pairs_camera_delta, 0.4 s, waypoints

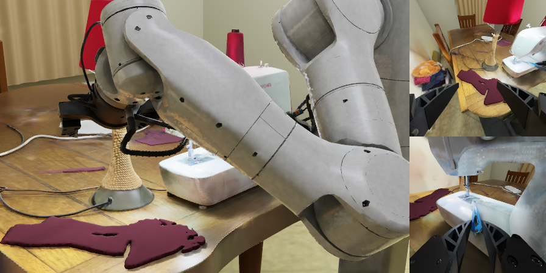R 111 52 1215, -93 25 27, 17 -37 91, 21. L -161 -11 812, -34 35 87, 91 -11 40, 90. Camera 498, 0 -96 -29

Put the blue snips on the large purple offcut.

R: position x=+21 y=-15 z=-8 rotation rx=-1.3 ry=-4.2 rz=-3.8 grip=-21
